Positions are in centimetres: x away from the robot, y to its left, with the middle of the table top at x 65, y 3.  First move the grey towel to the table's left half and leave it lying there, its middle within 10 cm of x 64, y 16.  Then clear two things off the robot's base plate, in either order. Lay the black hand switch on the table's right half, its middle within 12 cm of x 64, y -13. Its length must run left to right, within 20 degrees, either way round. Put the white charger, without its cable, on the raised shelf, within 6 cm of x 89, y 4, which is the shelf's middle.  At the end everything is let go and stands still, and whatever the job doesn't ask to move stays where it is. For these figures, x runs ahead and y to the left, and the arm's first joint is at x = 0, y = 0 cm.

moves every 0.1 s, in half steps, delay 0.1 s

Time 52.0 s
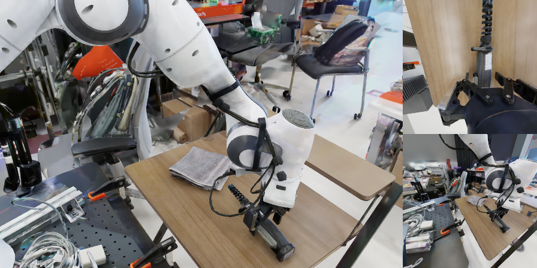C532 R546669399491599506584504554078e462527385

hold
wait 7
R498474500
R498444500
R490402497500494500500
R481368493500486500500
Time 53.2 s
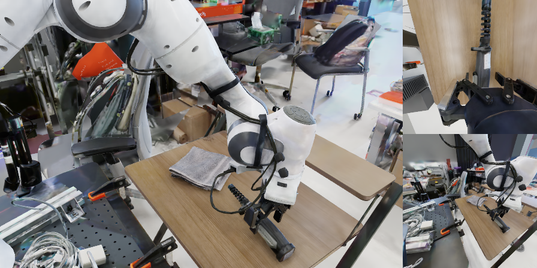C532 R546665399491599506584504554078e461524384

R461358487498472502500
R444360484497460504500
R420380477499450504500
R407400471499444504500
R397426468501446504500
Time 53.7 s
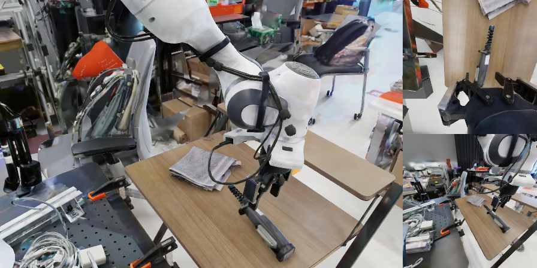C532 R540642397488599503573507568078e452507380

R395442467501448504500
R409458471501456504500
R411466472502458502476
R413470472502456500476
R423476473502460500479
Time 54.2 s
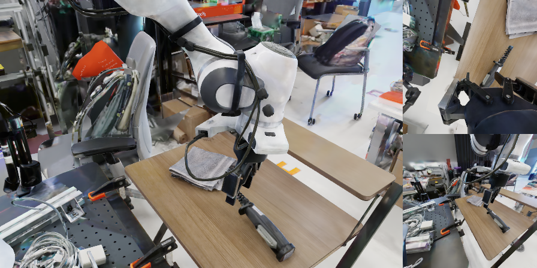C532 R522632391483599498549510587064e441493374

R423478473502458498490
R423478473503458496500
R433480477505462495500
R429480476505460497500
R425478473505458497500
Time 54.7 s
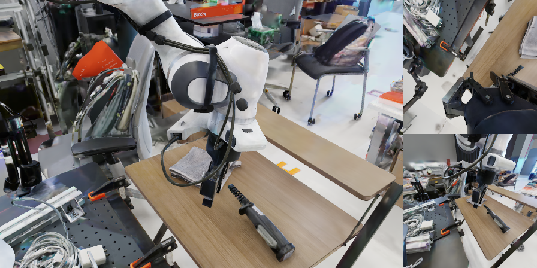C532 R508629386481598494529512595054e433486368

R435480477505460497500
R430478478507460495500
R426478478506458497500
R434480481506462497500
R430478480508460497500
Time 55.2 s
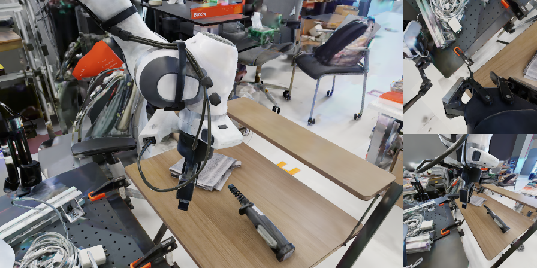C532 R493626381481597488506513599054e424480361

R428478480508458497500
R436480483508462497500
R431480484508460497500
R426480484510458497500
R433482487510462497500
